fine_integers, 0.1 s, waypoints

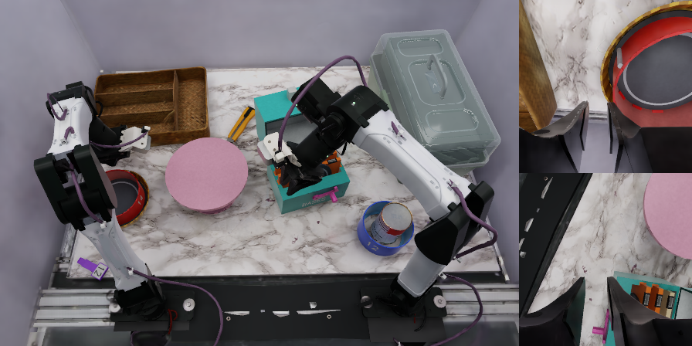R 197 -17 256, -34 66 -67, 89 45 0, 22. L 372 433 95, 7 -24 -97, -100 -3 -6, 18. Camera -156 38 956, 48 0 -88, -1 -100 -1
19653,-1738,25604,-12391,-20231,-5503,2172,37212,43278,9496,21431,-20938,3269,1798

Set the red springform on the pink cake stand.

19638,-1685,25585,-12364,-20194,-5564,2242,35992,43229,8024,20915,-20689,2629,1850
